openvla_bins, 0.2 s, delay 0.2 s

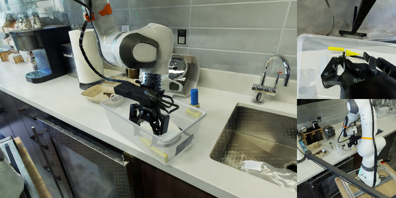R -11 128 593, -13 96 23, -77 -25 59, 74. Camera 419, -6 -89 -45

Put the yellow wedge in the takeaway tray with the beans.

128 128 128 128 128 128 215
